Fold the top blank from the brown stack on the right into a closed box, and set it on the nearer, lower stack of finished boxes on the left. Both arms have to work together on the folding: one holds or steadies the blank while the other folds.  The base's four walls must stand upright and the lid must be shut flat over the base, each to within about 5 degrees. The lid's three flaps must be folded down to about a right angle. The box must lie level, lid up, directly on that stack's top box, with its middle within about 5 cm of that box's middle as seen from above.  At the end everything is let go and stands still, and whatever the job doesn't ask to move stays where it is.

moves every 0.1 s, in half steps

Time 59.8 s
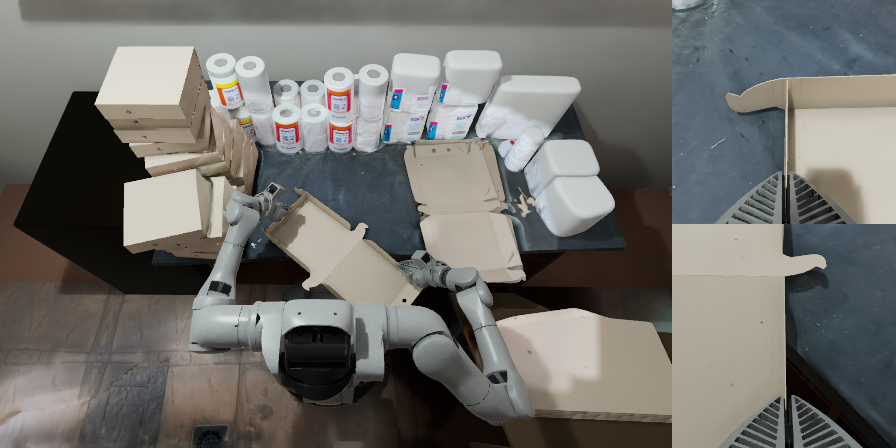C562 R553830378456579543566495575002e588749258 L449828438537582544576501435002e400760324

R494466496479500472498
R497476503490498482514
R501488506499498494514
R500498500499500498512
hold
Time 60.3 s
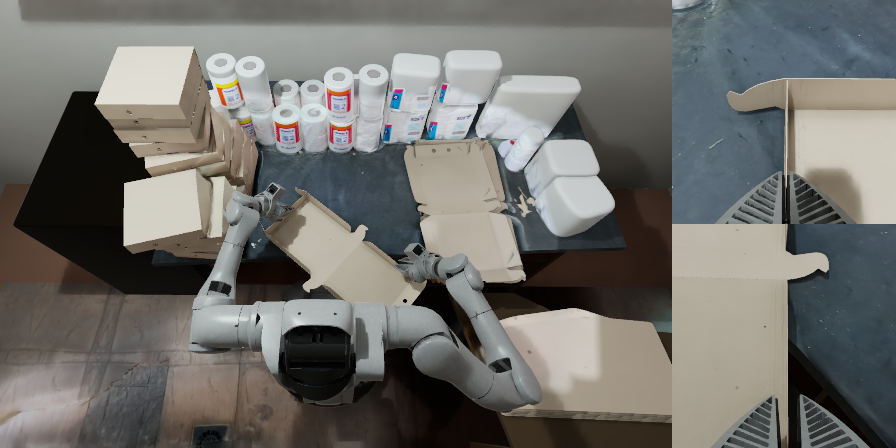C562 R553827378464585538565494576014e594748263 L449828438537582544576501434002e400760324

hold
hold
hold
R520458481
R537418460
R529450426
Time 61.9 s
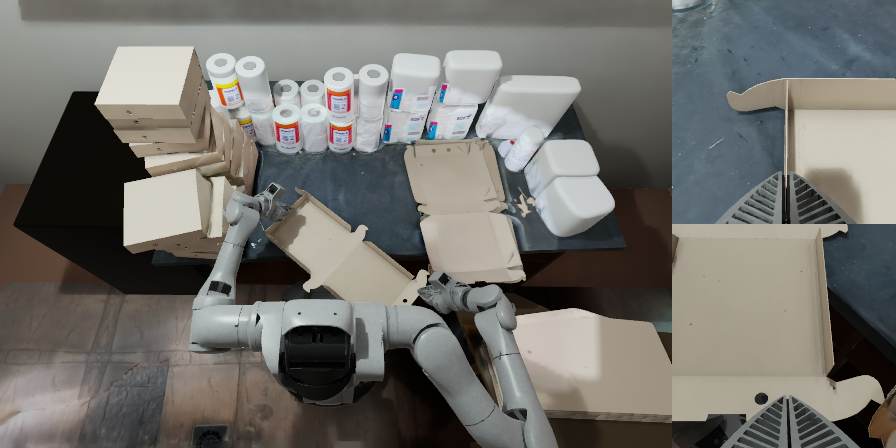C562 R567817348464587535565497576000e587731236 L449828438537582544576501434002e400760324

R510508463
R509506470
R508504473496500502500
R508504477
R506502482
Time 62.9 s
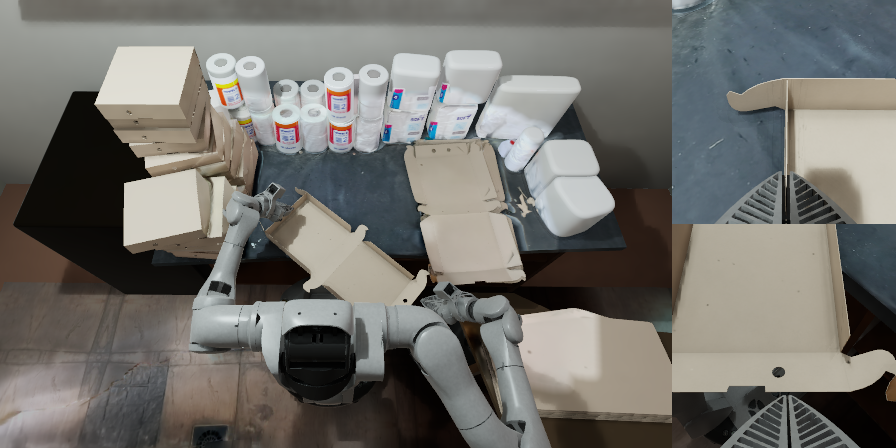C562 R570819340463587533565498576000e582729231 L449828438537582544576501434002e400760324

R501502493
R501502493
R499500494
R500500496
hold
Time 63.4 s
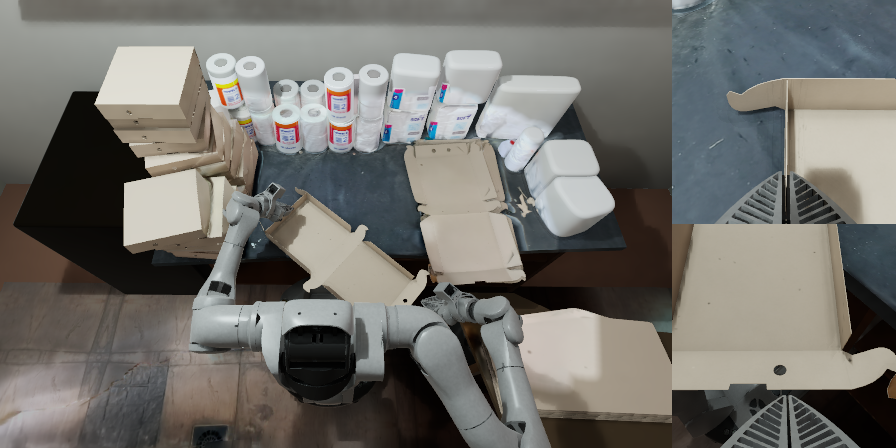C562 R570819339463587533565499576000e582729231 L449828438537582544576501434002e400760324

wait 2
R498530501
R495560504
R496548511
R498546516
R494562516
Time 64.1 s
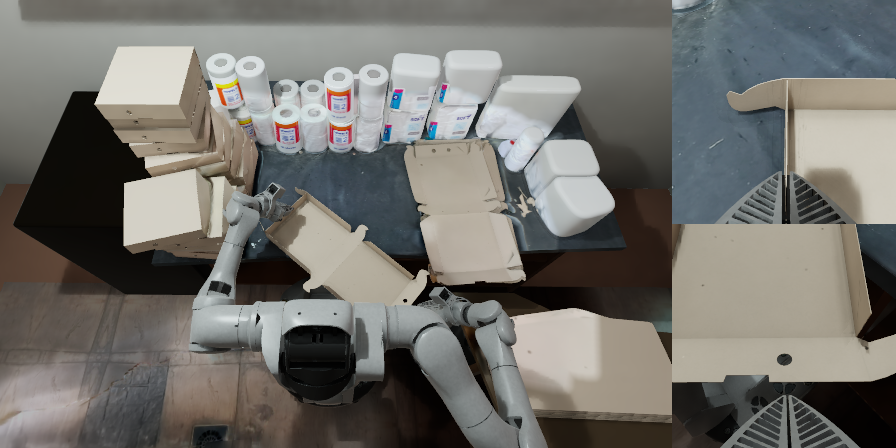C562 R569829339463587532565500576000e582731232 L449828438537582544576501434002e400760324

R497548514
R498546516
R494560516
R498546516
R489512526
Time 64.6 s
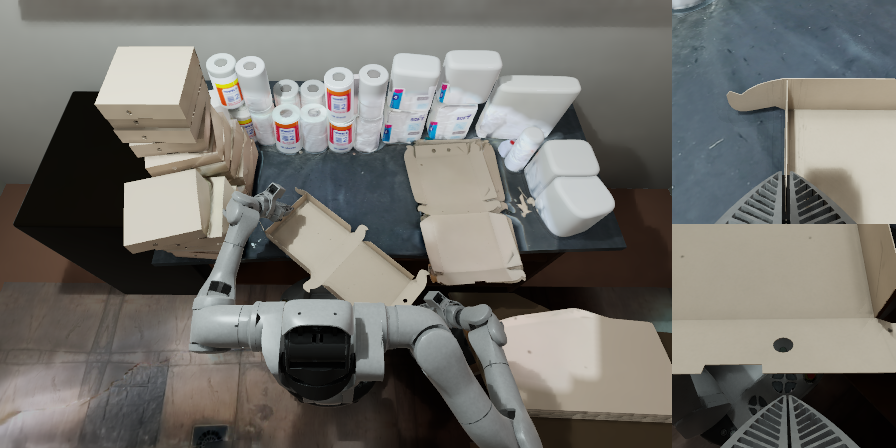C562 R567844340463587532565500576000e582737236 L449828438537582544576501434002e400760324

R475494533
R474474531
R481458528
R478456525
R469464524
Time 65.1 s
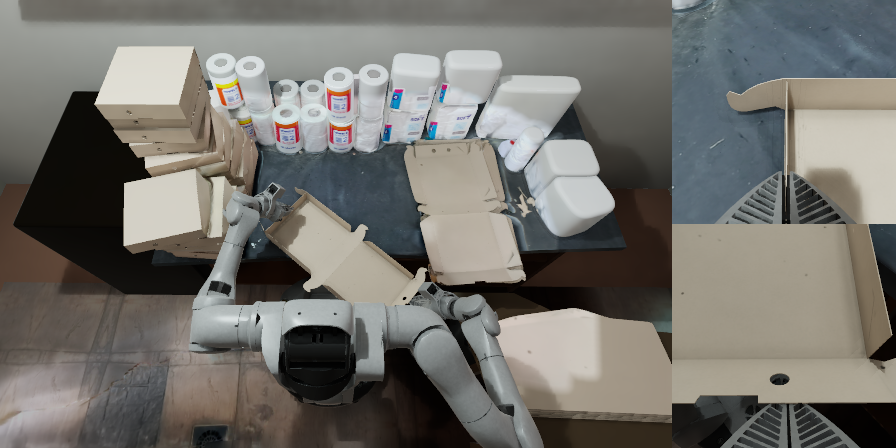C562 R562837346464587533565499576000e583738238 L449828438537582544576501435002e400760324

R475476522
R482484519
R484490513
R483492512
R489494509
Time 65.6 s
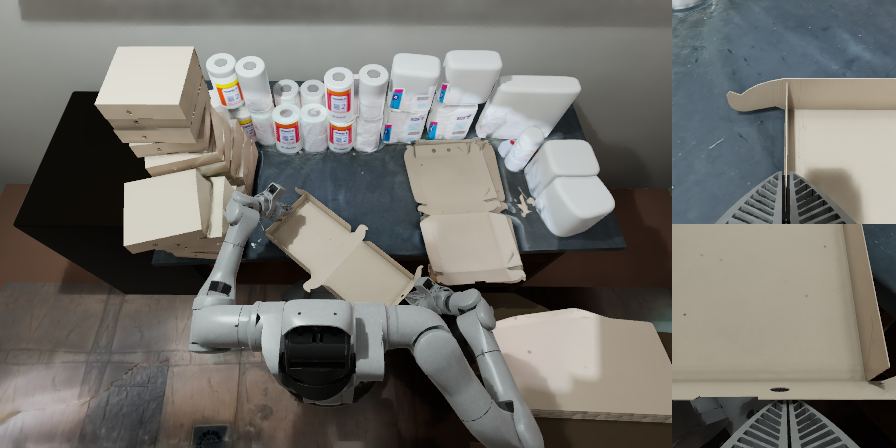C562 R559834349464587532565499576000e584739240 L449828438537582544576501434002e400760324

R489496511
R488496512
R487496514
R490496513
R493496509
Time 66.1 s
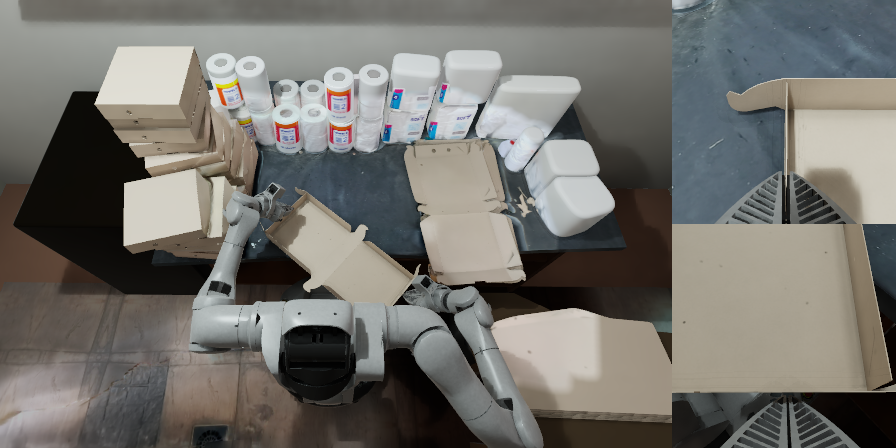C562 R557834350464587532565499576000e584740241 L449828438537582544576501434002e400760324

R494496507
R496498506
R496498506
R496498506
R497498503
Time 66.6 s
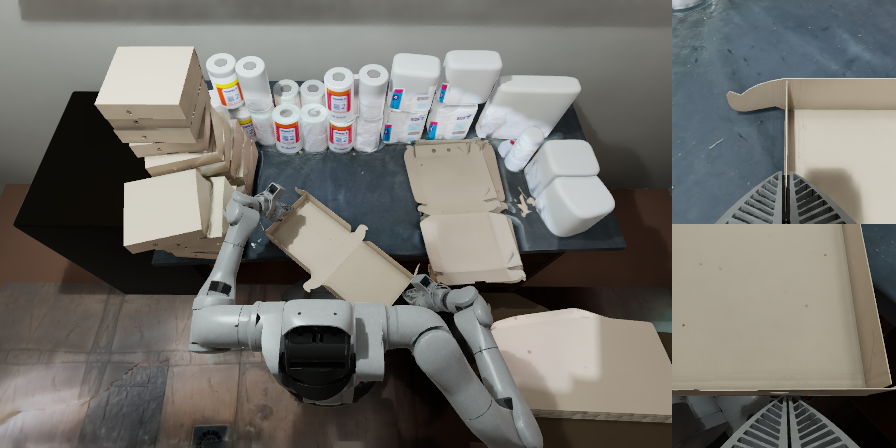C562 R557834351463587533565499576000e584740241 L449828438537582544576501434002e400760324

hold
hold
hold
hold
R509518492509502511500
R520536485521502524500
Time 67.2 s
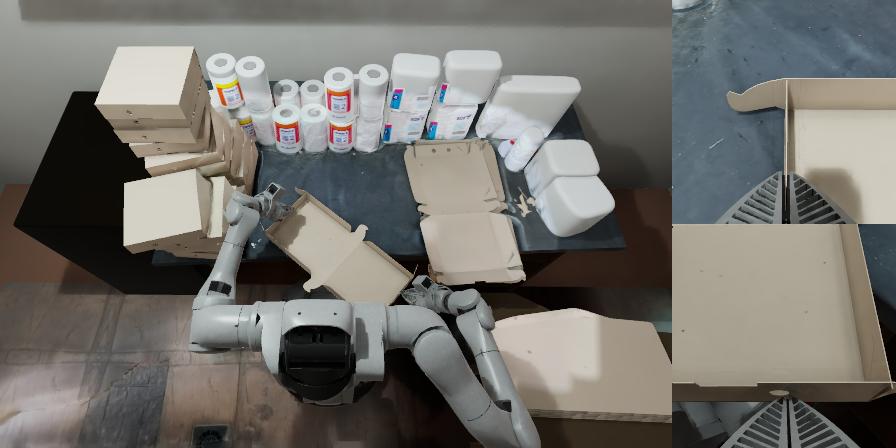C562 R557835351458583537565499576000e582742241 L449828438537582544576501434002e400760324

R523558482525502528500
R512566486526500530500
R492560508526500530500
R484552524525500528500
R469510539520500522500
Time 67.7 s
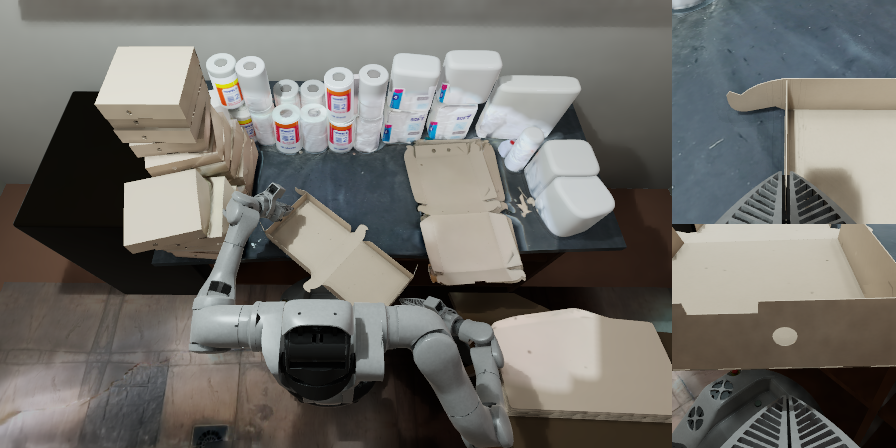C562 R555849351440561552566500575000e573751245 L449828438537582544576501434002e400760324

R462472549516500513500
R462464538510500509500
R473450523507500506500
R484434513
R489430505501500502500
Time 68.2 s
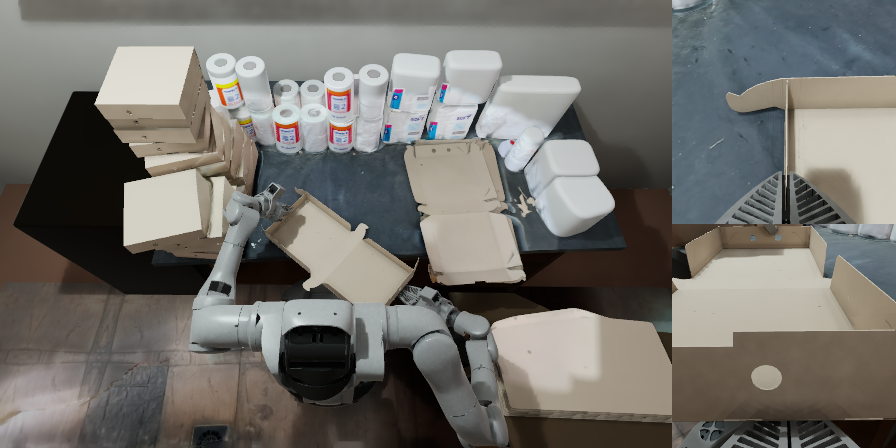C562 R549835360437553557566498575000e572752245 L449828438537582544576501435002e400760324

R491458495
R490460498
R489444505499500503500
R484434509
R489460500e514476483
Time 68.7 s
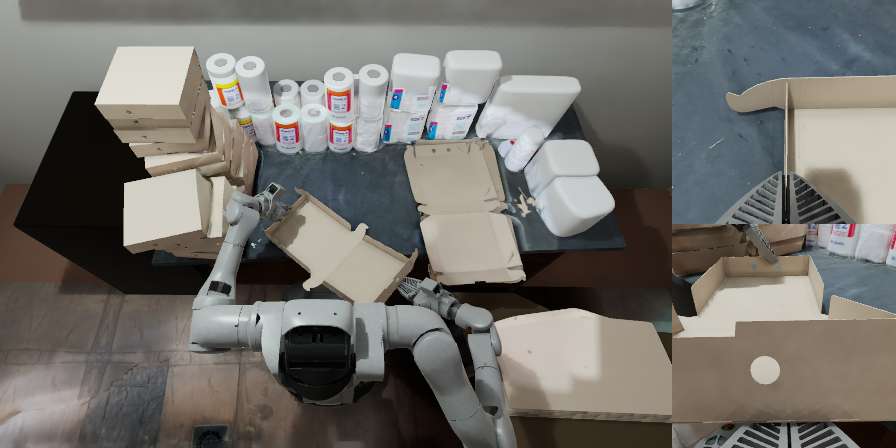C562 R545821362436551557566499575000e574748241 L449828438537582544576501434002e400760324

R485462504e515476485
R479452511
R473440518
R482464508
R478466514
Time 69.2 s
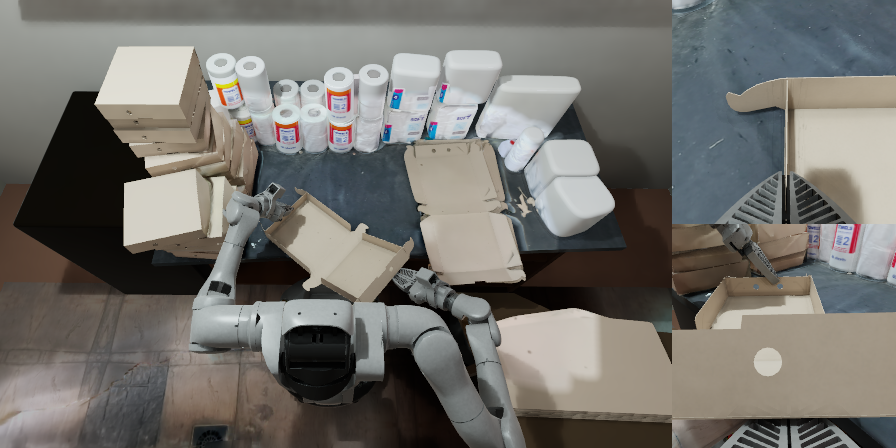C562 R540810366436551557566499575000e576744239 L449828438537582544576501434002e400760324

R471458523
R464448528
R477468518
R473470524498500496500
R463466535
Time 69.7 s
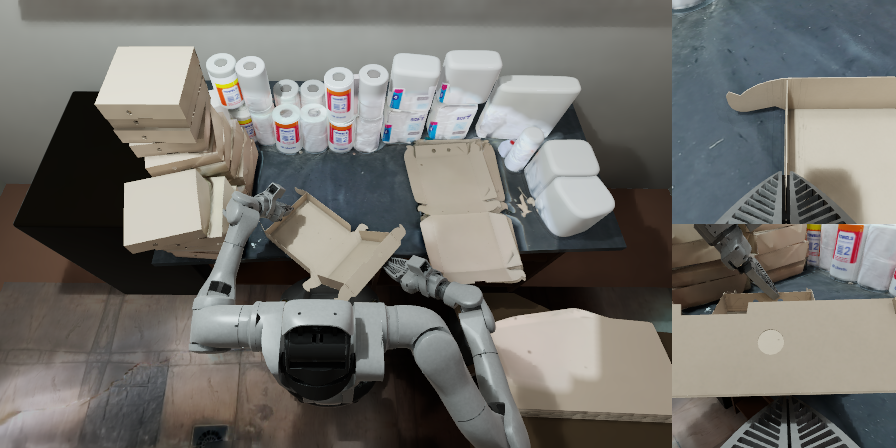C562 R532801373436553557566500575000e579744241 L449828438537582544576501434002e400760324

R455458541500498496500
R471472528
R468476531499500498500
R456478540497500497500
R449472548
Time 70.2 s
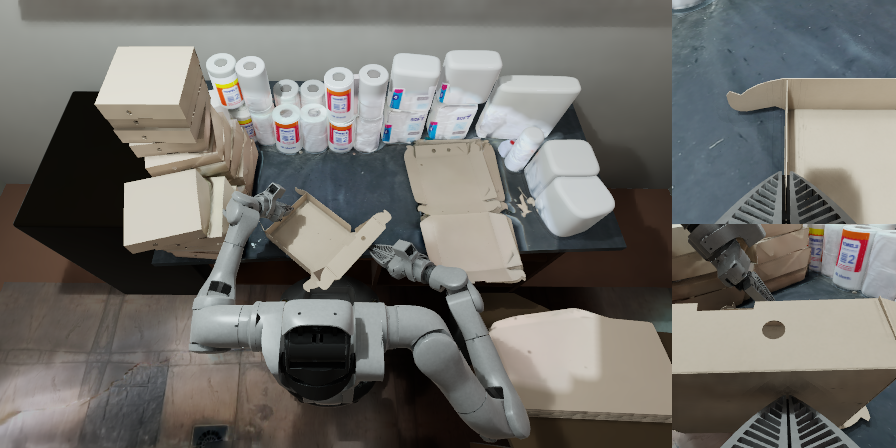C562 R521794381437555555566500575000e583749251 L449828438537582544576501434002e400760324

R468478533
R467482536500500496500
R455488543498500494500
R449480553498500494500
R472482540
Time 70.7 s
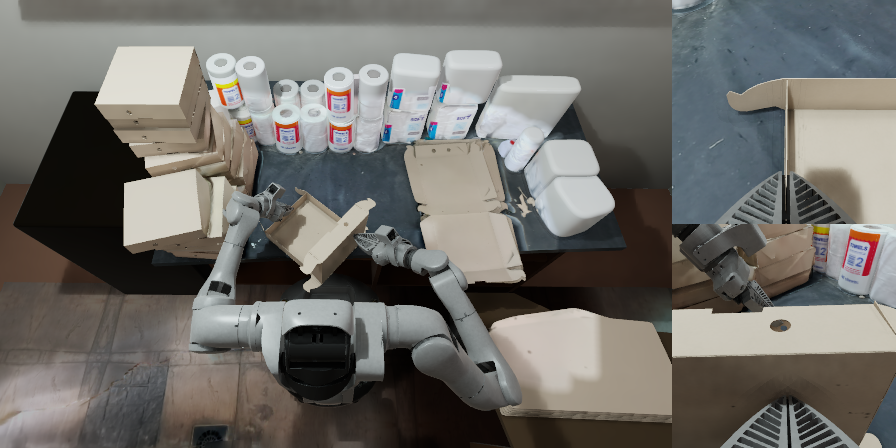C562 R511792389438558553566500575000e585756265 L449828438537582544576501434002e400760324

R471482543500500496500
R457490547
R451482558499500494500
R471484545e496516578
R473486549500502496500e492512577
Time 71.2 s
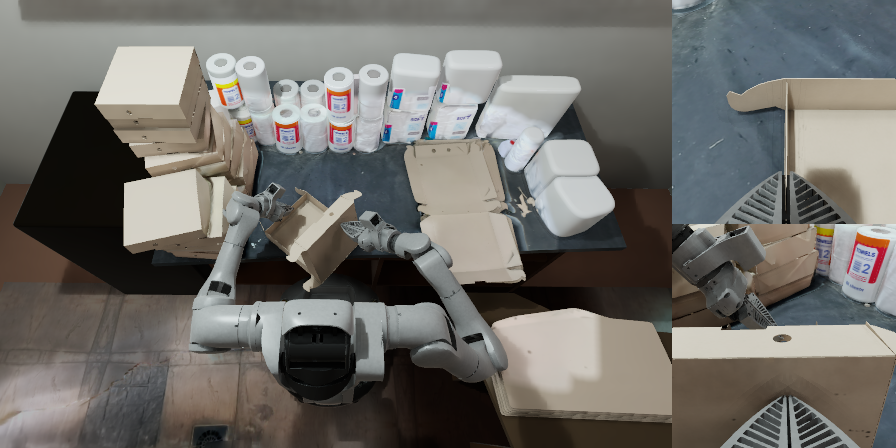C562 R499789399440561552565500576000e583762287 L449828438537582544576501434002e400760324

R462500549498502494500
R454496561498502494500
R470490548
R470494548501502497500 L498500501497500497498
R457510547498500494500e473500575 L497500503493500494498
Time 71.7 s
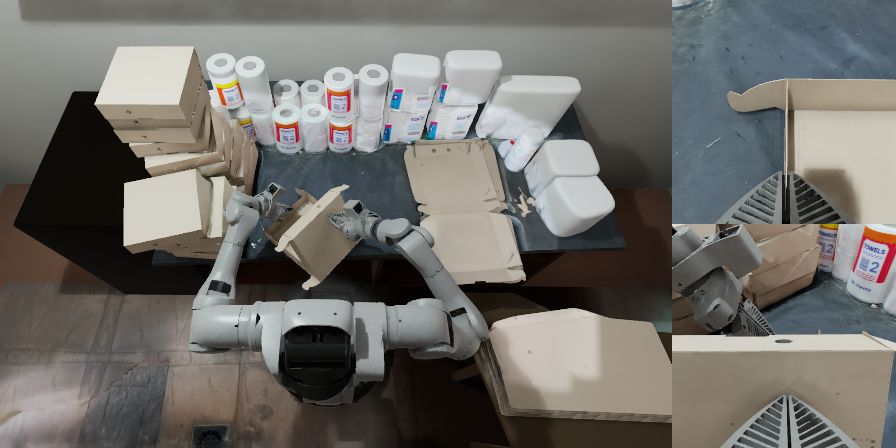C562 R488791408443565550565500576000e576766304 L449828438538582542575499434002e400759325

R453510557498500494500e467496586 L494498507492500492498
R475500548 L495498504495500493498
R493494525 L497498503
R502498510
R504502505 L499498503500500500518
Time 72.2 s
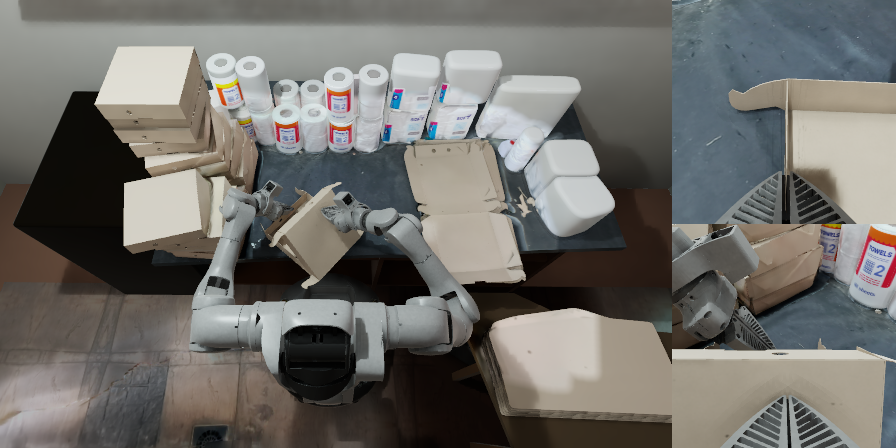C562 R483791415444566549565499576000e572765314 L449828439541582540575494435004e399758327

R503504503 L499498503500500500518
R503504503 L498498501500500500515
R503504503
R503502501
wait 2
L493472490503500503500
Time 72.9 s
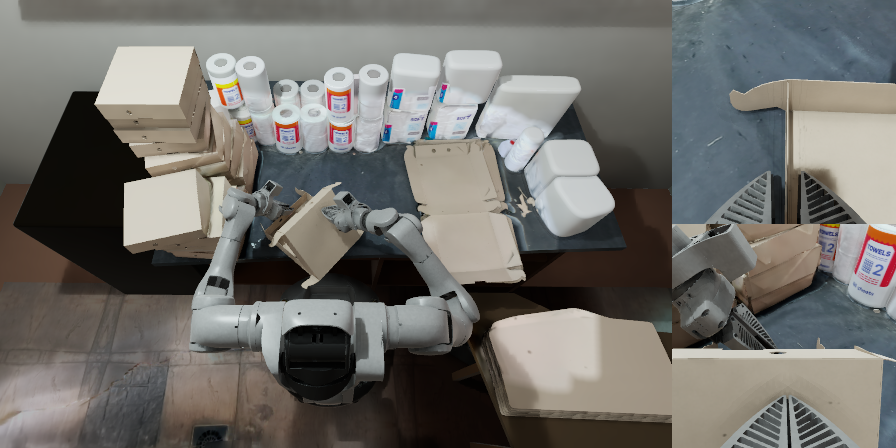C562 R483792415444566549565499576000e572765314 L449827439541582540575495434019e398758326

L488446481508500508500
Re515490509 L478438475508500509500
Re520488511 L474462455516508513500
R502496506 L466482441524514516500
R498498501 L475502447515512511500e465506417
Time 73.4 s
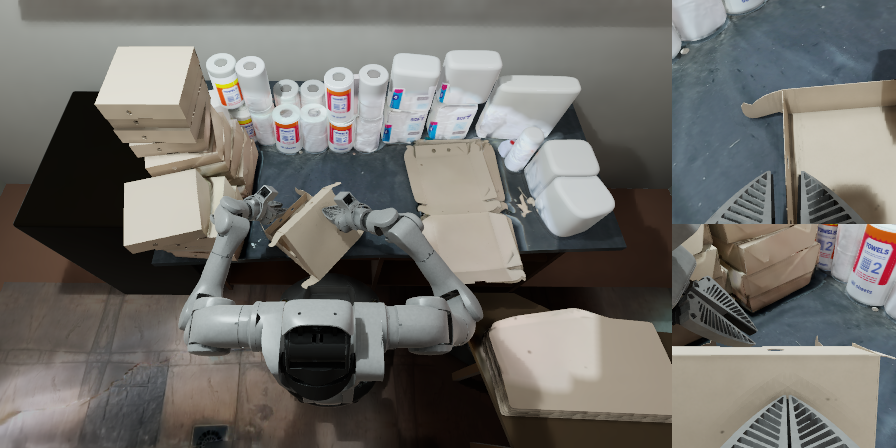C562 R484792415444567550566498576000e574764315 L443815431537579550571510431019e391759313

R496498500 L476510445515512509500e467500414
Re524484511 L468504440520514511500
Re530480513 L477512436517512510500
R510498509 L483516429517514510500
R500500500 L481514425521516513500
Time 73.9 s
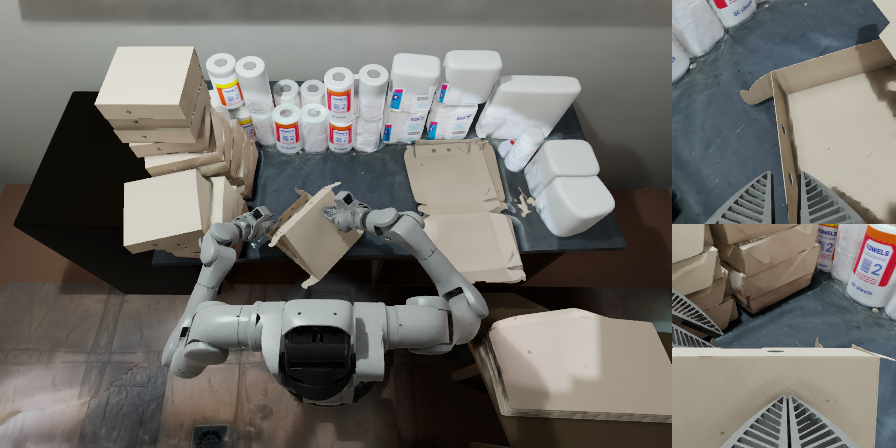C562 R484792415444567550565498576000e577762316 L436814419535572560562530427019e386758289

L488516431515514511500
R481520512497502499500e512484528 L495518441514512507540
R466540528496502495500e499484544 L493514453517512508540
R471540549498502494500 L498518449517514508540
R479520537 L499514463509510507531
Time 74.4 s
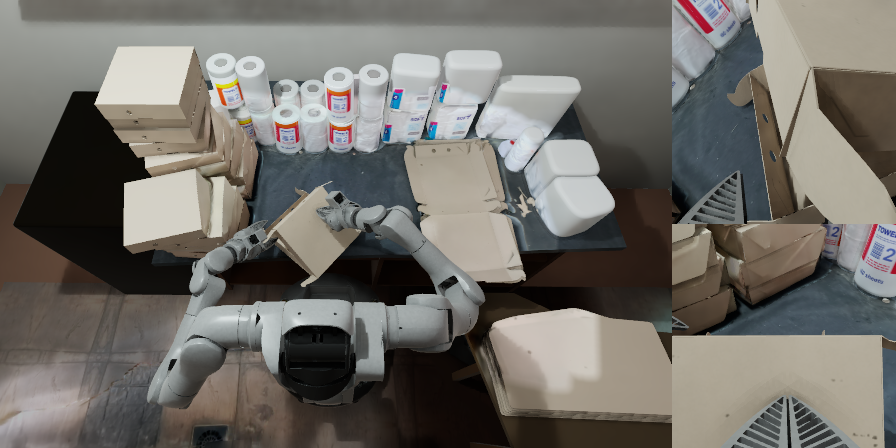C562 R478800419446569548565499576000e575761322 L434816407537565566551545427071e384752268

R481530526499500498500 L498516466509508507520
R476552521497500497500 L495512467517510510508
R475562524496502495500 L495518457519512509500
R484536520e496492521 L497518467509508507500
R493540509e512492508 L499520463512510508500
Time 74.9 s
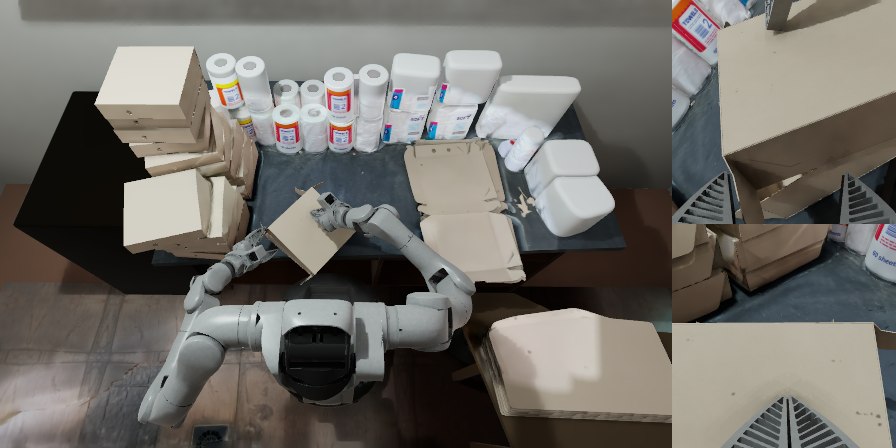C562 R472812423448572546565499576000e572761326 L433818400539559571542557430083e384747259

R506554513 L498516460520514511500
R507560506 L500522454517514510500
R506548498502500506500 L504524453520516511500e502480469
R508542492505500511500 L505524450526518515500e502482473
R533524471507502512500 L511524450525516513500
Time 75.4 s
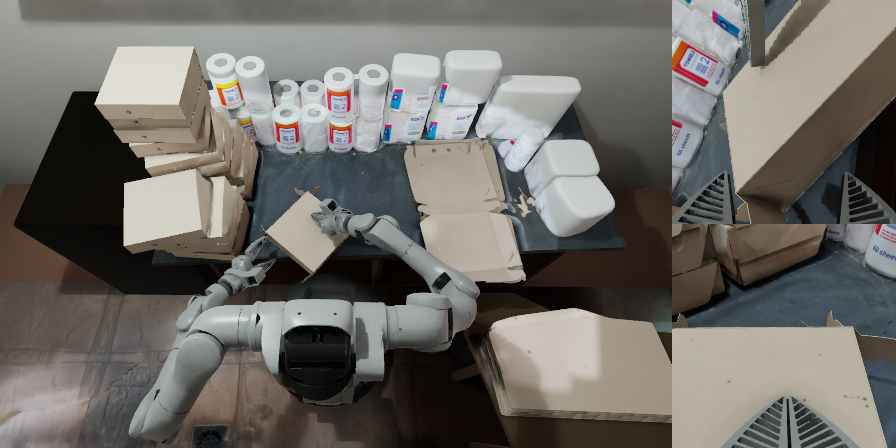C562 R473821425445567549565498576000e576761320 L434821391543547577526575440084e383742252

R554506453510502513500 L518524455520516511500
R554498449510500513500 L517520464517514510500
R557506445508500514500 L519518472519514509500
R559504444511502515500e557474404 L523518473519514509500
R555508446510502513500e547474412 L521516478517514510500
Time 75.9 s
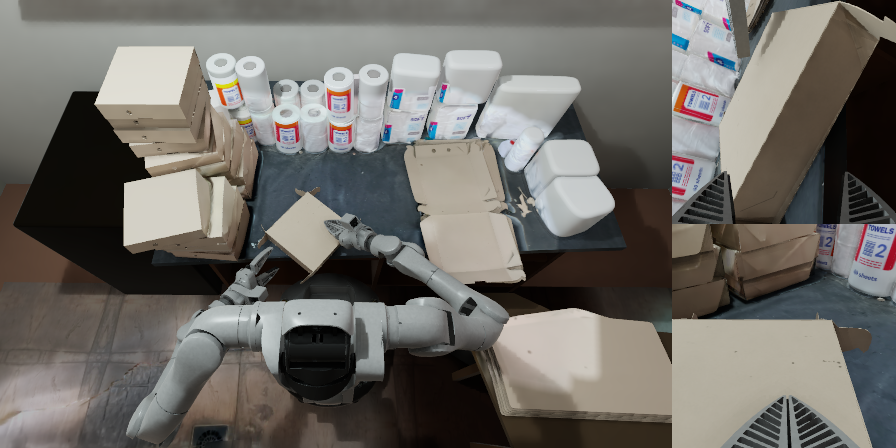C562 R486818415437553557565497576000e591756300 L438825384548537579512587452084e383741252

R551518437507500517500 L525514483519514509500
R555518446509502516500 L527512486519514509500
R558524451508504514500 L526512489519512509500
R536518467504502509500 L517506495511508506500
R520510487 L521510493514510507500
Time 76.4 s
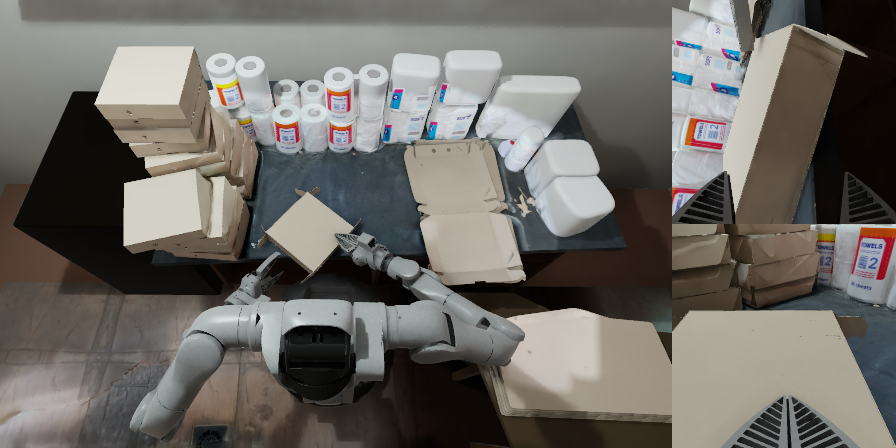C562 R495821404431542560565499576000e596752287 L443827381554529579501594465084e383744256

R511502500 L531512491519514509500
R508500503 L529514492517512508500
R508500503 L513506499511506504500
R508502503 L510504498509504505500
R508502503 L514506496511506506500
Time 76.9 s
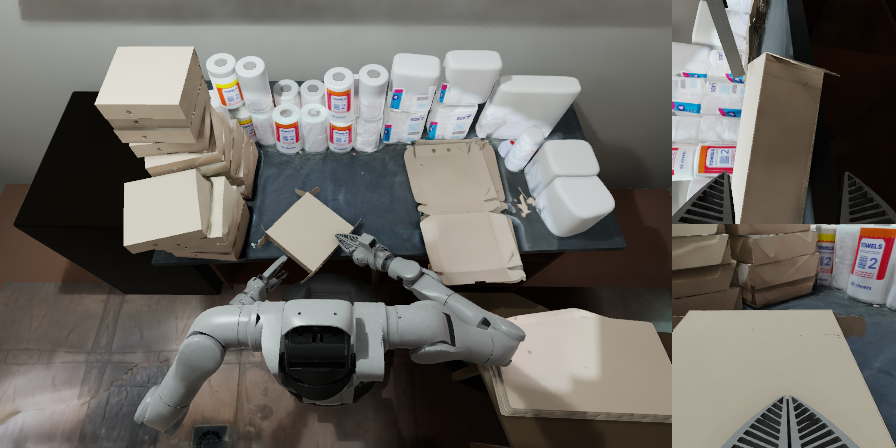C562 R495821404431542560565499576000e597751287 L449829379559523578493597476084e384747259

R505500502 L514506496511506504500
R503500503 L508506499509504505500
L510506498507504506500
L512506497506504504500
L510504498508506503500
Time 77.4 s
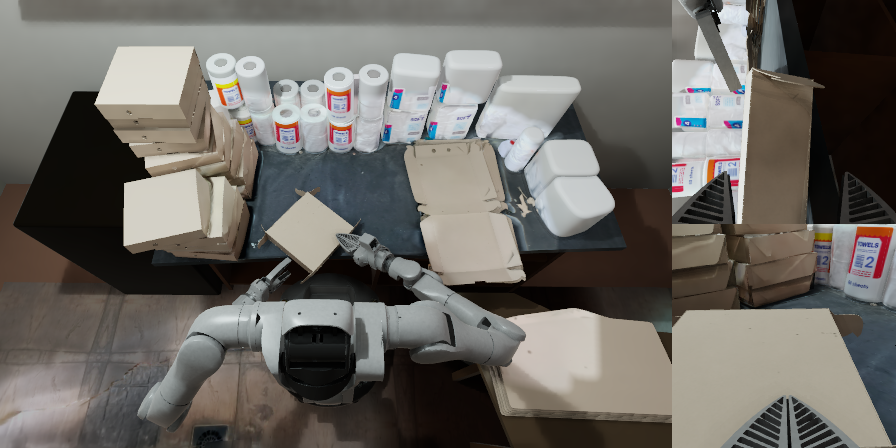C562 R496821405432542560566499575000e597751287 L452830378561520577489598483084e384749261

L508504499506504504500
L504504500
L504502498
L504500498
L504500498
L504500498
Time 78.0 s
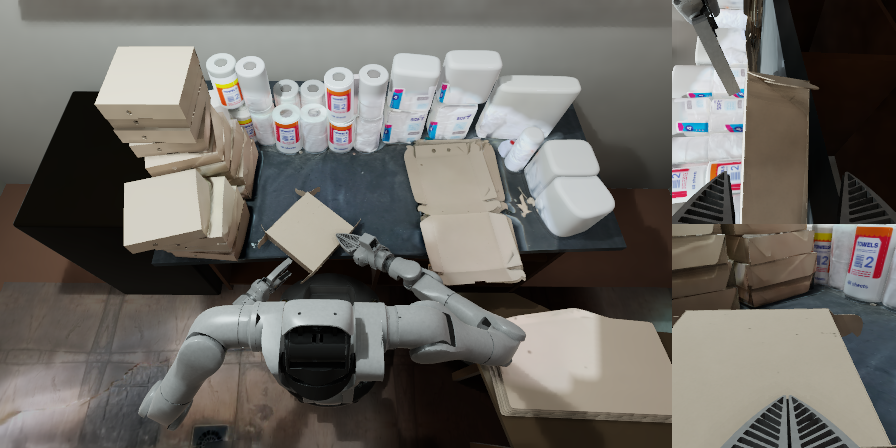C562 R496821405432542560566499575000e597751287 L452831378561520576487598485084e384749262

L504500498
hold
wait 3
R500506500
R498510501
R498510501
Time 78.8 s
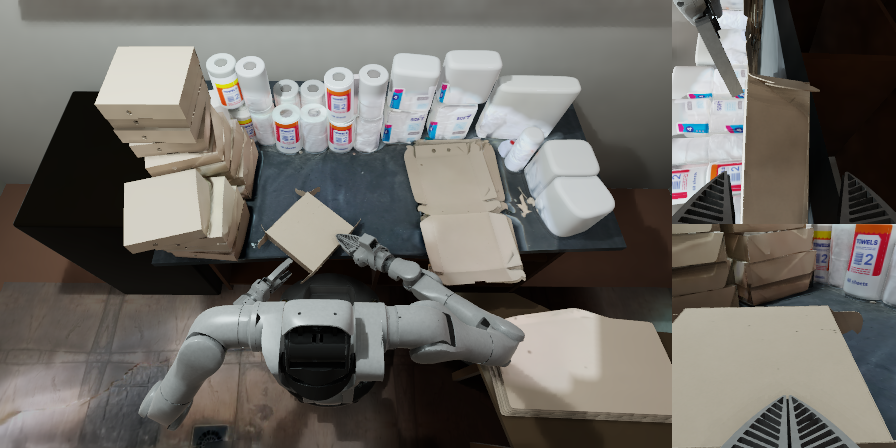C562 R496822405432542560566499575000e596752286 L452831378562519576487598485084e384749262

R498508501
R494508502
R493508505
R496506502
R500506500
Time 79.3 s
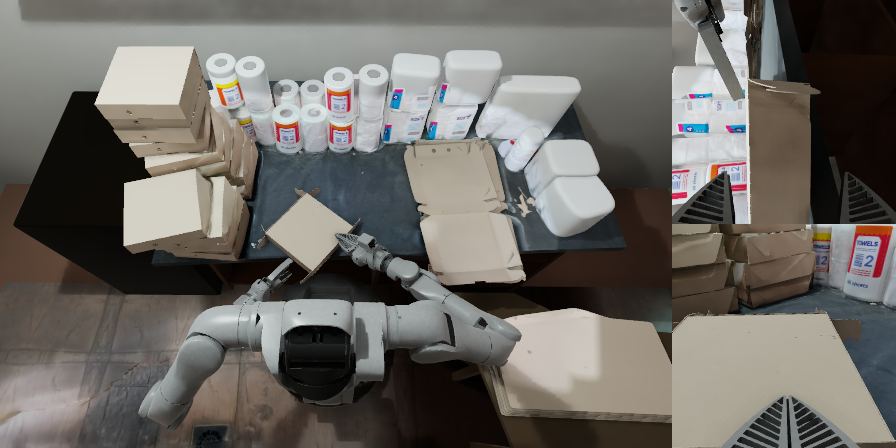C562 R495823406432541561566499575000e595753287 L452831378562519576487598485084e384749262

R501506497
R501506497
R501506497
R501506497
R501506497
R501504497
R501504497
R501504497
R501504497
R501504497
R501504497
R497504499499500498506
R496504502
R510478502 L508500508500500500496
R525450502497500499500 L518500516
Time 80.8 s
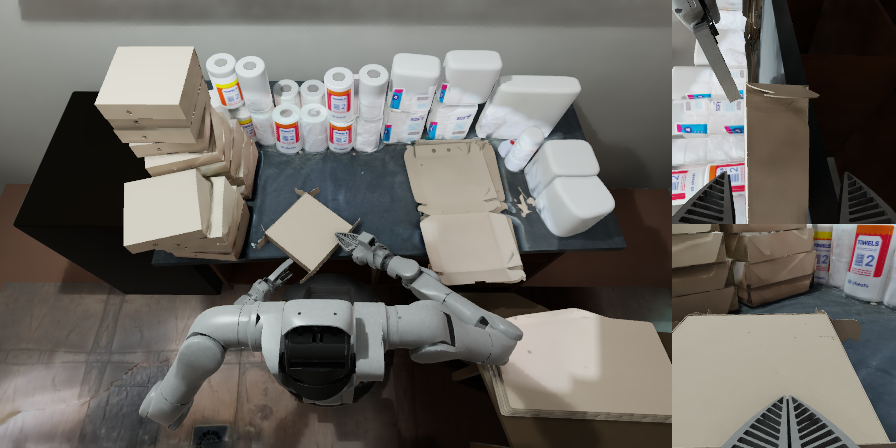C562 R496820406432542560566499575000e597751288 L453831378562520576487598485082e385750262

R529440503 L521498524
R545458498498498496500 L520496526502498499500
R560470498496498495500 L518496527
R563474499496498495500 L517496525
R540482498e516474491 L512496519
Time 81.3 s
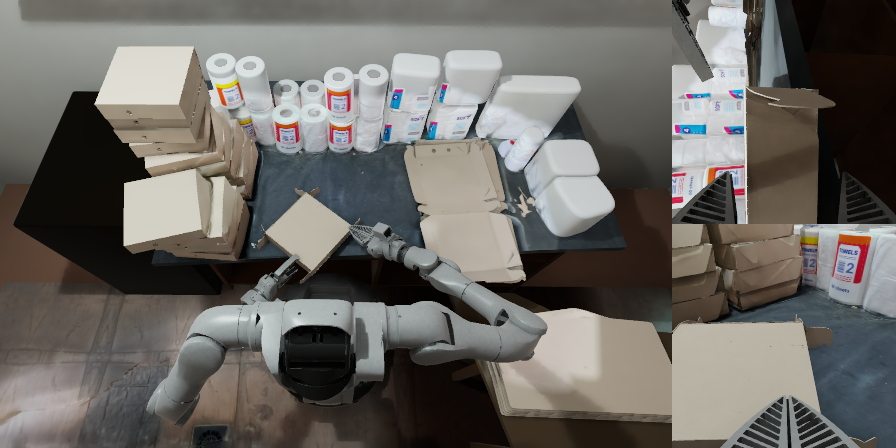C562 R508810408433545559565499576000e606739289 L458831383561520577488598485080e387753264

R532484497499498498500e507486486 L511496515
R531494491 L508496514
R532496493497498497500 L508496514502498499500
R525490498 L507498512
R520488500e499500487 L507498510
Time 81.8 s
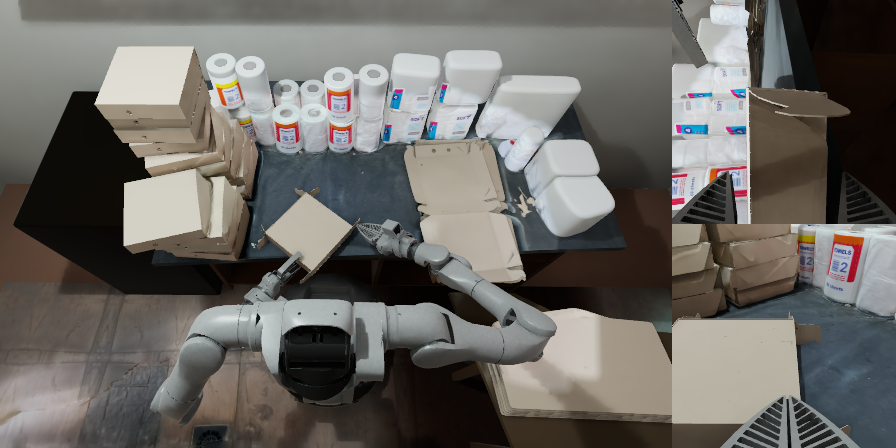C562 R516807408433547557564498577000e609735288 L461831385561519577488598485080e388754265

R515490500e492512482 L502500510
R511506491 L503500507
R510502493 L503500507
R511496500498500501500 L501500506
R509492501e490514487 L501500506
